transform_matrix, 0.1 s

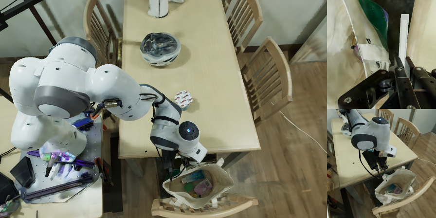R 530 -135 91, 2 1 -100, -2 100 1, 9. Camera 404 -384 1111, 6 45 -89, 99 -14 0
matrix: -1.000 -0.023 0.019 0.530 -0.023 1.000 0.007 -0.135 -0.019 0.007 -1.000 0.091; gripper: 0.009

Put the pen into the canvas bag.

matrix: -0.997 -0.075 -0.005 0.551 -0.075 0.997 0.001 -0.183 0.005 0.002 -1.000 0.088; gripper: 0.000
